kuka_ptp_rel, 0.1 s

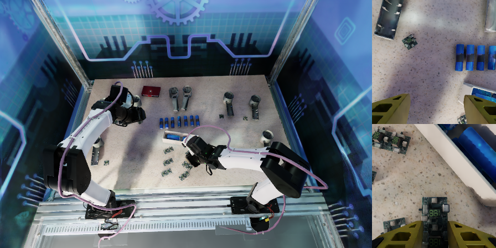R joints 52 87 38 -7 8 10, 227 -47 34, 44 35 -83, 64 -76 2, 24. L joints -11 90 70 -42 9 -23, 371 205 147, 43 -23 -87, 8 -95 29, 52. Camera -147 -8 901, 54 -2 -84, -3 -100 0

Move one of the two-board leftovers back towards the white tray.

R: PTP_REL {A1 -0.03, A2 0.01, A3 0.15, A4 -0.25, A5 -0.02, A6 -0.06}
R: GRIP(13.9)
L: PTP_REL {A1 0.01, A2 -0.11, A3 -0.22, A4 0.20, A5 0.08, A6 0.17}
